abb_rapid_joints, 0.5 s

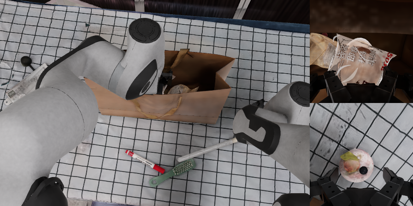R joints 5 16 -10 -142 6 157 2, 468 -302 42, -1 -1 -100, -85 -53 2, 85. L joints 9 14 -28 -124 9 137 109, 531 78 150, -1 -1 -100, -3 100 -1, 70. Camera 187 18 1095, 29 4 -96, 12 -99 0
T_ROB_R: MoveAbsJ [4.9,16.3,-10.3,-142.0,6.4,157.1,2.5], vmax, fine, tool0;
T_ROB_R: g_MoveTo 85.0;
T_ROB_L: MoveAbsJ [9.5,14.5,-28.0,-124.5,9.1,136.7,109.0], vmax, fine, tool0;
T_ROB_L: g_MoveTo 69.9;

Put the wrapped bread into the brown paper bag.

T_ROB_R: MoveAbsJ [4.6,18.8,-10.1,-140.1,8.4,158.3,-0.4], vmax, fine, tool0;
T_ROB_L: MoveAbsJ [8.7,16.2,-27.5,-123.3,10.7,137.1,106.7], vmax, fine, tool0;
T_ROB_L: g_MoveTo 70.0;
